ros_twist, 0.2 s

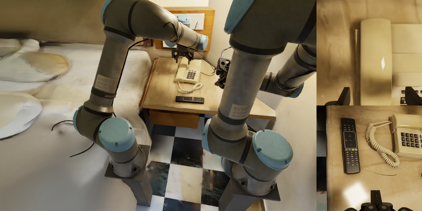R 469 -131 151, 37 39 -85, 93 -13 34, 0. L 730 73 96, 14 -1 -99, -13 -99 -1, 77. Camera -338 3 851, 65 17 -74, 16 -98 -8

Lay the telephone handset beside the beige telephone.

right_twist: {linear: {x: 0.000, y: 0.000, z: 0.000}, angular: {x: 0.00, y: 0.00, z: 0.00}}
right_gripper: {position: 0.000}
left_twist: {linear: {x: 0.014, y: 0.001, z: -0.069}, angular: {x: 0.00, y: 0.00, z: 0.00}}
left_gripper: {position: 0.077}
